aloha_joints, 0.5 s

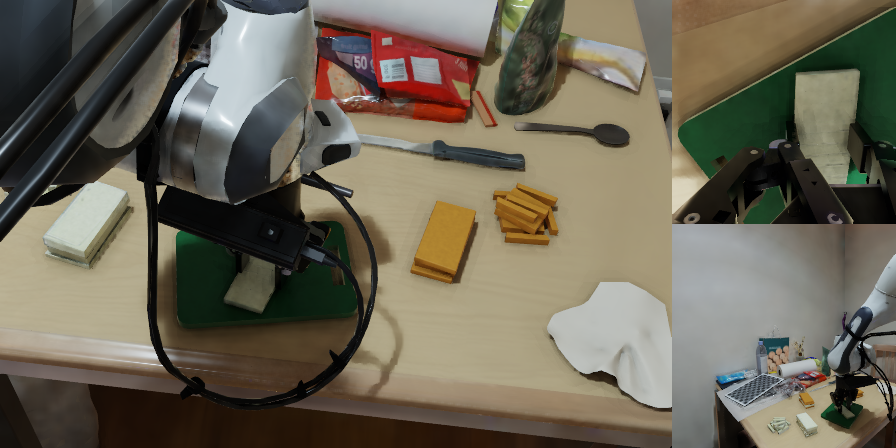R joints -8 34 -5 -116 5 150 1, 578 -133 21, 0 0 -100, 29 96 0, 41. Camera 22 -199 743, 66 -1 -75, 7 -99 8
[-0.136, 0.592, -0.082, -2.032, 0.095, 2.612, 0.013, 0.46]

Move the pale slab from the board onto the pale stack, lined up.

[-0.047, 0.489, -0.087, -2.047, 0.075, 2.525, 0.113, 0.32]
